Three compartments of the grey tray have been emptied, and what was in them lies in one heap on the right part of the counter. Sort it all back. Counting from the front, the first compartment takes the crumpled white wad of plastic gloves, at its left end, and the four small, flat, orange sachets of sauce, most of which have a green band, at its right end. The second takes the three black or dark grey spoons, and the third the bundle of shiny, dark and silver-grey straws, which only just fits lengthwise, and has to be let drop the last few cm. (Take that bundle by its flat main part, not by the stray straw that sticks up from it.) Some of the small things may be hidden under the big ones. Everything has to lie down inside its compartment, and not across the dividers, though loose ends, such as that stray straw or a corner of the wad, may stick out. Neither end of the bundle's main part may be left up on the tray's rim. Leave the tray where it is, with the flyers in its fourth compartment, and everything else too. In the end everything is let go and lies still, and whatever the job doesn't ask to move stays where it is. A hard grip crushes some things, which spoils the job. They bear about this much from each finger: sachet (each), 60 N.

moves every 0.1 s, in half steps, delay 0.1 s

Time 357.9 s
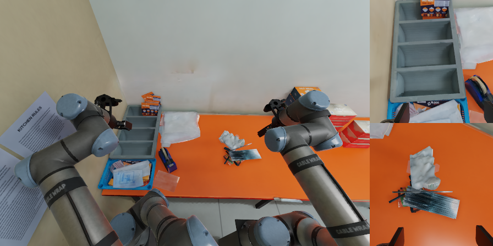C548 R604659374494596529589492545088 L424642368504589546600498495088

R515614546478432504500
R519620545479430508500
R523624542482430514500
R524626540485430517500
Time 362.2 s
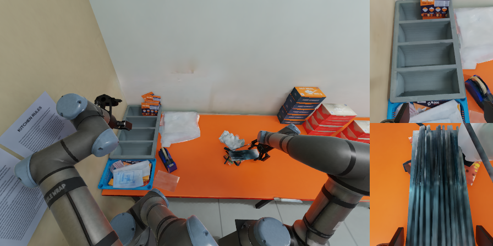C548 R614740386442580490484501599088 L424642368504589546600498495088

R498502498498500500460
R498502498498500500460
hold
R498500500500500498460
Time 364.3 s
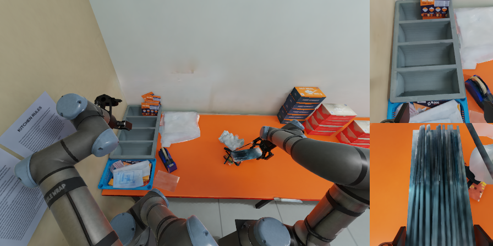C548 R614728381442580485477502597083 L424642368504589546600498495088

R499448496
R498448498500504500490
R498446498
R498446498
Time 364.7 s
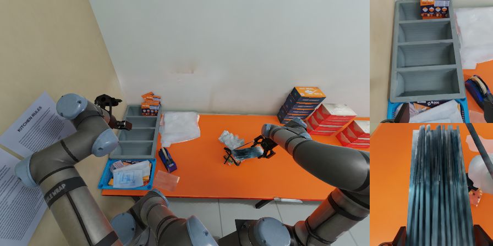C548 R613722380442580485477502597083 L424642368504589546600498495088

R498446498502504500490
R498446500
R498446500502506500490
R498446500
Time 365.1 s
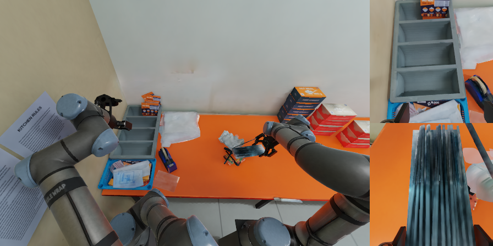C548 R613716380442580486479502598083 L424642368504589546600498495088

R496446501500506500490
R496446503
R496448503500506500490
R498460502
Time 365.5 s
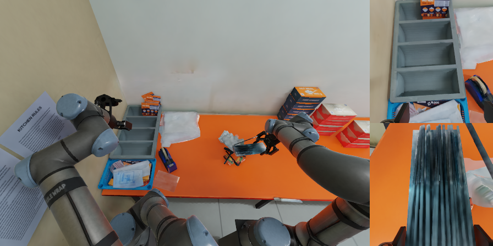C548 R613710380442581487481502598083 L424642368504589546600498495088

R498472502
R500482502
R500488502
R500492500
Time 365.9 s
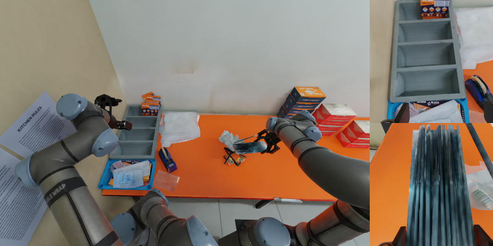C548 R612707380442581488482502598083 L424642368504589546600498495088

R500494500
hold
hold
hold
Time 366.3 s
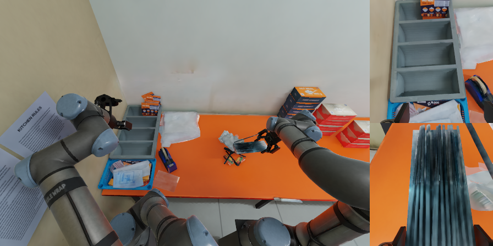C548 R612706380442581488483502598083 L424642368504589546600498495088

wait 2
R498502509
R486502533499500496490
R468500572499500494490
R440500618498500490490
R407500664497502486490
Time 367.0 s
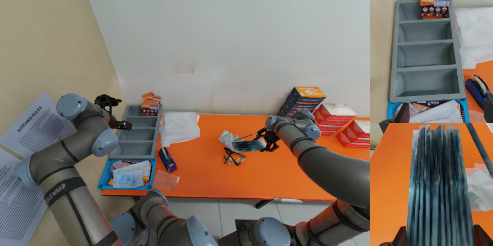C548 R610705385443581488483502599083 L424642368504589546600498495088

R366500705496502482490
R385500668497502484490
R346502688499504484490
R301506706499506484490
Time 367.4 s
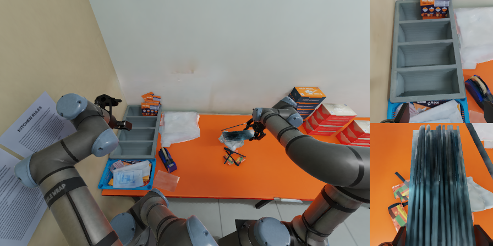C548 R597705407448585488484505599083 L424642368504589546600498495088

R330506665500506488490
R276510684502508487490
R327508633502506489490
R267512649502508489490
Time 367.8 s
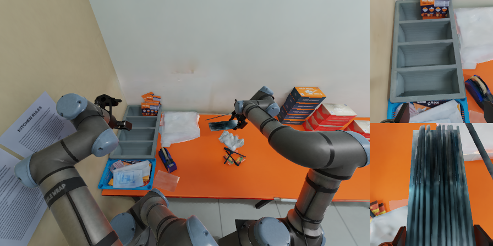C548 R577705427452587489487505599083 L424642368504589546600498495088

R316510609502506491490
R248514625503508493490
R300512592503506495490
R228516598505508495490
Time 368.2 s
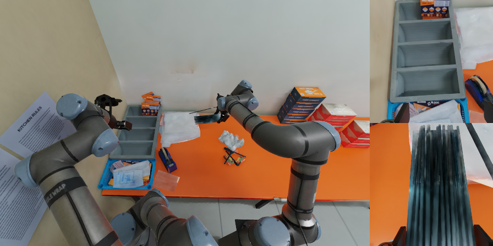C548 R552706442455589492490505599083 L424642368504589546600498495088

R286514570504506497490
R216520570504508499490
R279516547504506499490
R214520540504508501490
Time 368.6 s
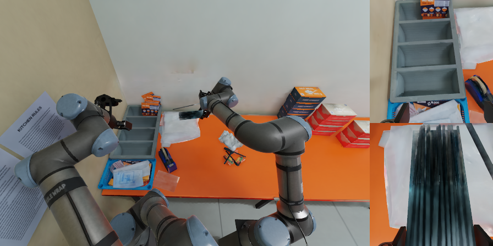C548 R524707453456590494493503600083 L424642368504589546600498495088

R278518525502506502490
R221522512503508504490
R284518503503506504490
R236522488503508505490
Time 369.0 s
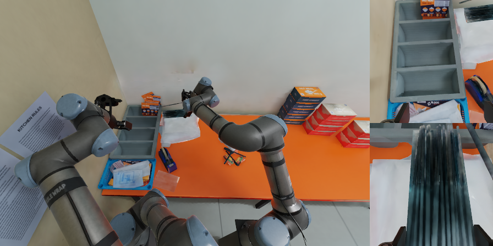C548 R494709457456590497496501600083 L424642368504589546600498495088

R299518486501506504490
R261520469501508506490
R246522454499508506490
R296518458499508506490
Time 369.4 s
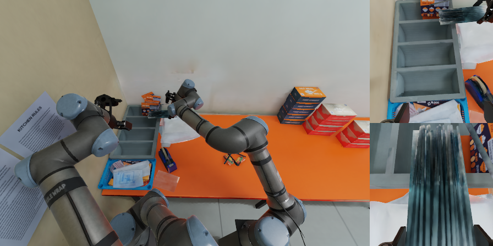C548 R466711455454589499499500600083 L424642368504589546600498495088

R296520450499506506490
R322518448499506506490
R356516456499504506490
R397514466
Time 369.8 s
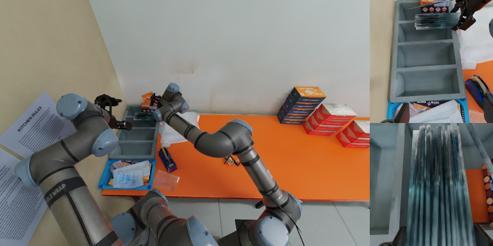C548 R441712450451587501502501600083 L424642368504589546600498495088

R438510478
R467508486
R482508493
R491506496
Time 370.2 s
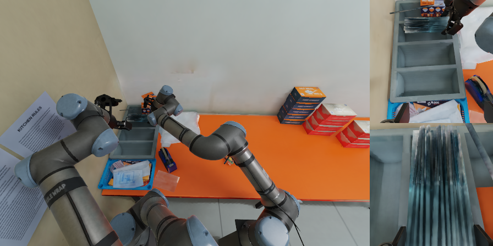C548 R432713447450586501503501600083 L424642368504589546600498495088

R493506497
R496506499
R498504498
hold
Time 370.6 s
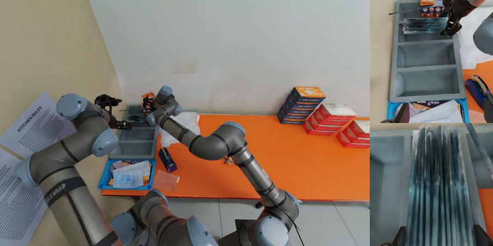C548 R431714446450586501503501600083 L424642368504589546600498495088

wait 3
R495510503
R489520504500498500490
R483528508500496500490
R477530507
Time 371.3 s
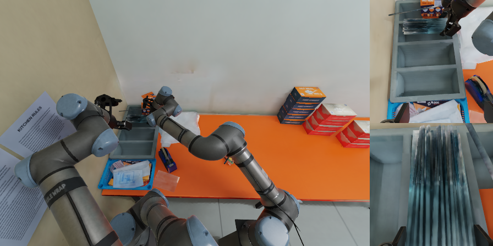C548 R430715447450586501503501600083 L424642368504589546600498495088

R477532507500494500490
R476530505
R482526504
R484522503
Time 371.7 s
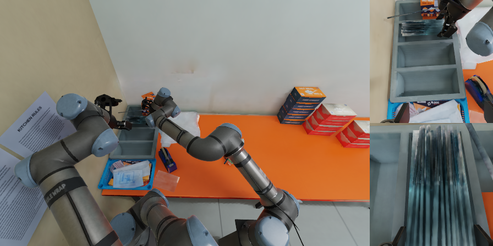C548 R428719447450586500501501600083 L424642368504589546600498495088

R486518503
R488514502
R490512502
R494508501500498500514
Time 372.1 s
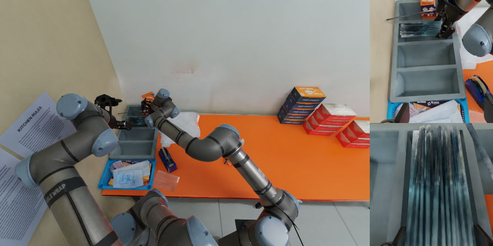C548 R426721448450586500501501600083 L424642368504589546600498495088

R496504501500498500505
R498502500500498500505
R498500498500500500505
R500500498500500500505
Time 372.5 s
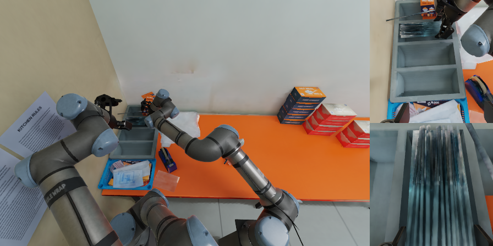C548 R426722448450586500500501600088 L424642368504589546600498495088

hold
hold
hold
R506486501
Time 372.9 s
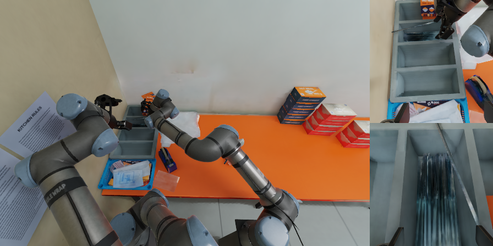C548 R426722448450587499500501600088 L424642368504589546600498495088

R510474500
R516462501
R521456502
R521460502
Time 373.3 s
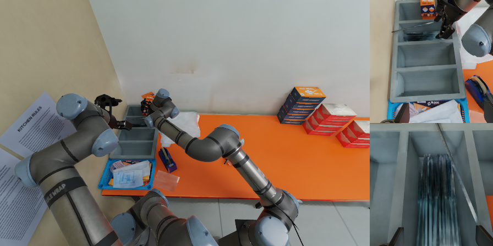C548 R426720448450587499500501600088 L424642368504589546600498495088

R517468503
R511478502
R507486503
R505492503
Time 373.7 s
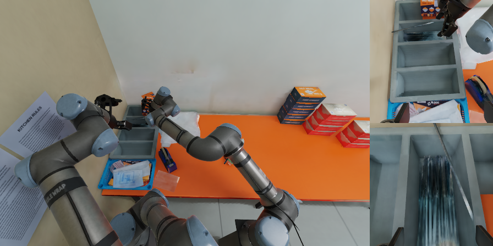C548 R428717448450587499500501600088 L424642368504589546600498495088

R504494501
R502494502
R502496502
hold
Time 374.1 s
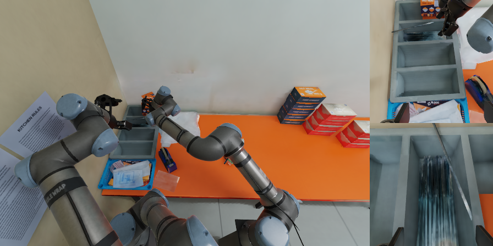C548 R428716448450586500500501600088 L424642368504589546600498495088

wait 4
R500500502
R506500507502496498500
R513500514504494497500
R523502524505490495500
R537508533507484494500
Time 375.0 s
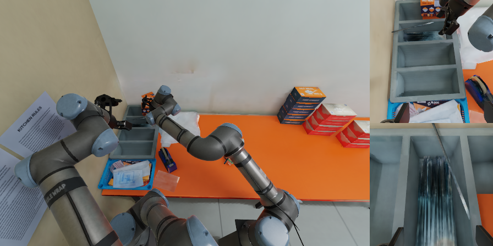C548 R429715449450587500499500600088 L424642368504589546600498495088

R550508543509480492500
R562508553509476492500
R576508560510470490500
R588508564512466489500
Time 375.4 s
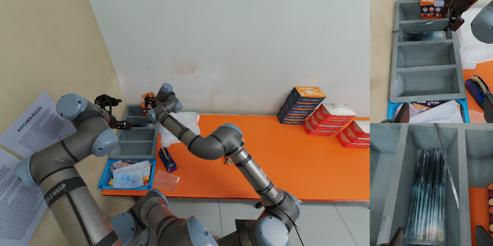C548 R435715453452588499491497600088 L424642368504589546600498495088

R603506567512462487500
R616506566514458487500
R630506565514454487500
R643506563512450487500
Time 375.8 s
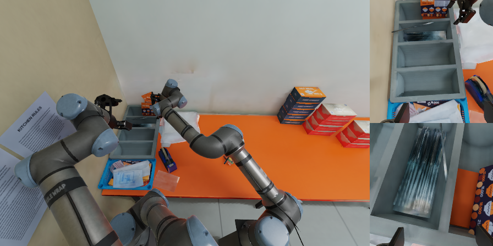C548 R446715461457590496475492597088 L424642368504589546600498495088

R655508558512448489500
R668506552510444490500
R678508541511442492500
R688506531509440492500
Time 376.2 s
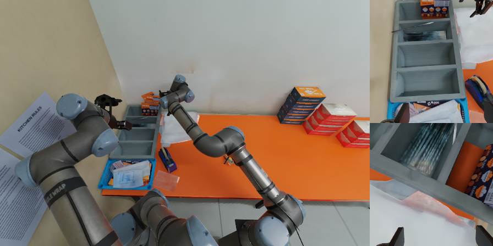C548 R467715469463593492452488587088 L424642368504589546600498495088

R696506521509438494500
R704506508507436494500
R709498494505434497500
R712500479504434499500
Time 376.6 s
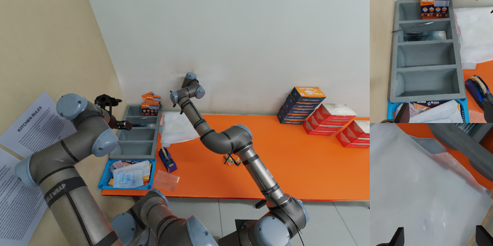C548 R487716472468594487433487574088 L424642368504589546600498495088

R715500464502434502500
R714500450501434504500
R714502436502434508500
R709502423500434510500
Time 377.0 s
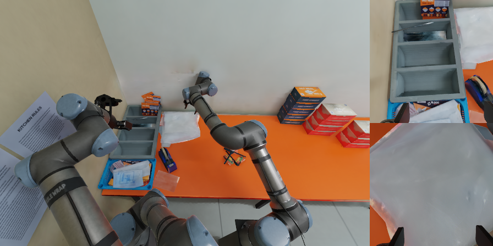C548 R513716468472594480416486552088 L424642368504589546600498495088

R704504410498436513500
R696504401498438513500
R686504393499440515500
R677506384499442516500
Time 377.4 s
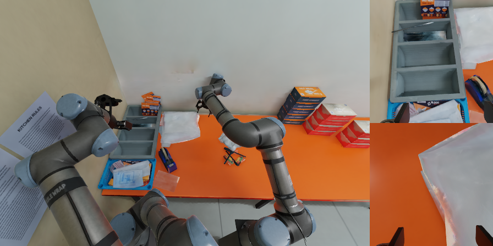C548 R537717458474592472406482528088 L424642368504589546600498495088

R666506381498446519500
R655508377498448519500
R642508377498452519500
R628508378498456519500
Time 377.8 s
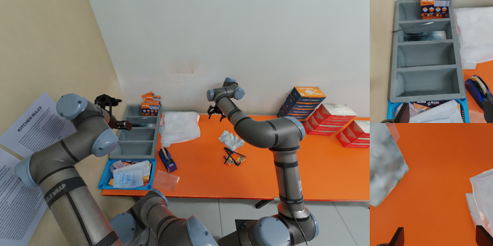C548 R558717444475590465403475506088 L424642368504589546600498495088

R615508383498460519500
R602508389498464519500
R588508399499468516500
R574506412499472515500
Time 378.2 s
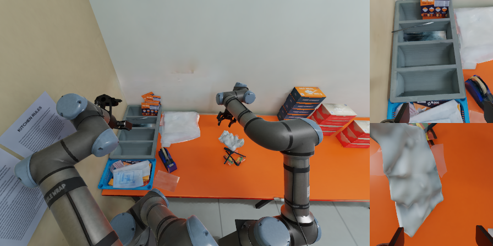C548 R574718428474588459407467488088 L424642368504589546600498495088

R560506424498476513500
R547504439500482510500
R534504456500486508500
R521502471499492504500
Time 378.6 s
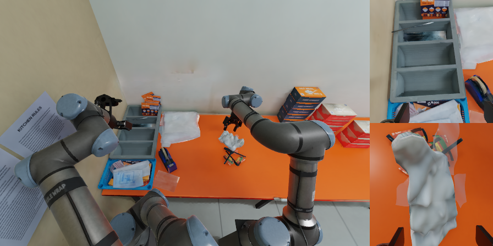C548 R580719420474586457410462480088 L424642368504589546600498495088

R513502485
R507500493
R503500495
hold
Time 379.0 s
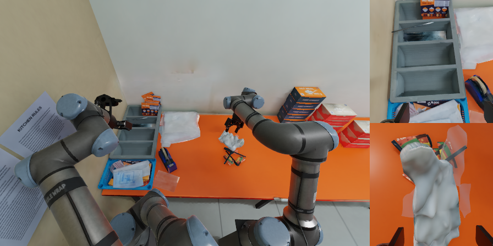C548 R582719418473586456411461478088 L424642368504589546600498495088

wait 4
R497510495494498499500
R491518487489498498500
R486526482483496495500
R484532481481496496500
R483536477481496496500
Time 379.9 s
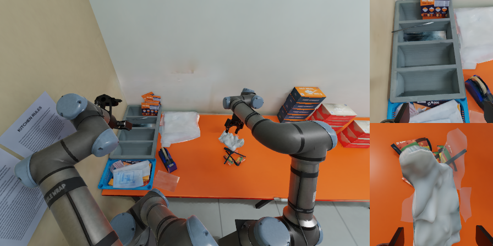C548 R582721416475584452411461478088 L424642368504589546600498495088

R483538477483496495500
R483540475487498497500
R483538477489498496500
R485540475493498497500
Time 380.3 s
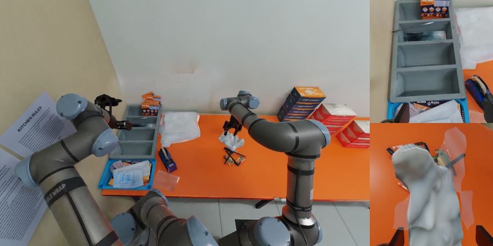C548 R580724413477581446410461480088 L424642368504589546600498495088

R486542472
R486544472
R487542474
R489534478
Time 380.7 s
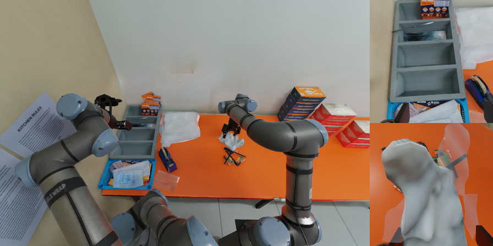C548 R578729410478580444410461480088 L424642368504589546600498495088

R491526484
R491518487
R492514491
R495510495
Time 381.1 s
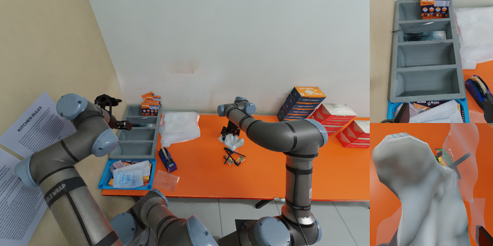C548 R577733408478580444410461480088 L424642368504589546600498495088

R495506497
R496504499500500502460
R496502501500500500460
R496502501500500500460
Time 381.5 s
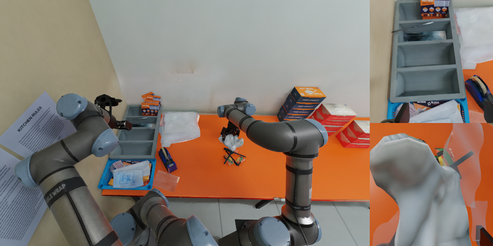C548 R577733407478580444410461480088 L424642368504589546600498495088

hold
R498502500500500500460
R502498500498500500460
R502498502498500500460
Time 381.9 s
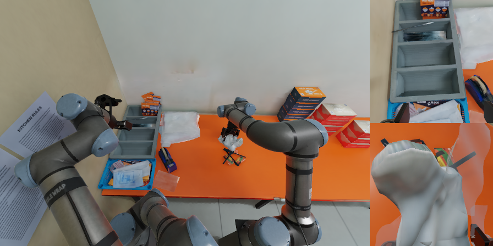C548 R577733407478580444410461480078 L424642368504589546600498495088

R502498502500500500460
R502486502
R502476502
R502466502
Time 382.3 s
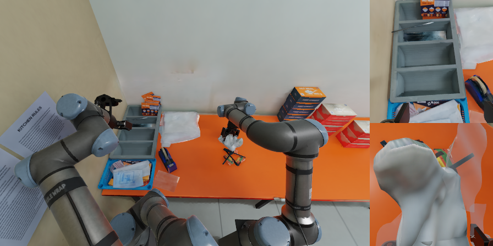C548 R577733407478580444410461480077 L424642368504589546600498495088

R502456502
R502450502
R502448502
R502448502500510500490
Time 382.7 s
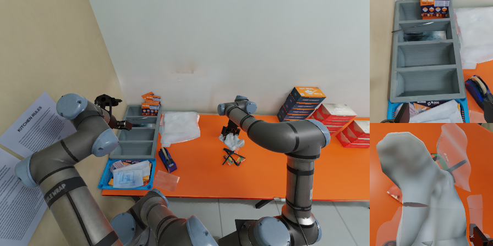C548 R577728407478580444410461480075 L424642368504589546600498495088

R501448504500518500490
R501448504500534500490
R501450504500548500490
R501450504500558500490
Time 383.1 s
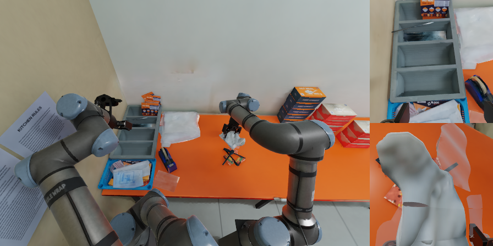C548 R577722407473580446409461488075 L424642368504589546600498495088

R500452502500564500490
R501450504500566500490
R501450504500568500490
R501450504500570500490
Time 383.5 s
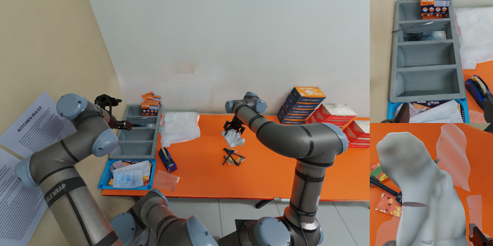C548 R576716408460580455409461513075 L424642368504589546600498495088

R501450504500570500490
R501452504500570500490
R501452504500570500490
R501452504500570502490
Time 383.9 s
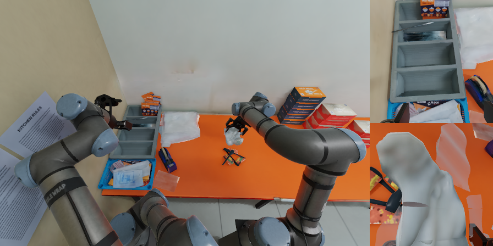C548 R576711408450580467415461535075 L424642368504589546600498495088

R501450504500570502490
R501450504500570502490
R503450504500570500490
R503450504500570500490
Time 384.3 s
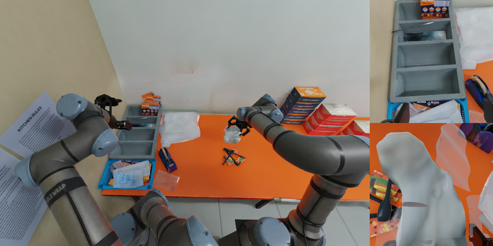C548 R576705409442580485431461561075 L424642368504589546600498495088

R503450504500570500490
R502462502500552500490
R502474502500536502490
R502484502500520502490
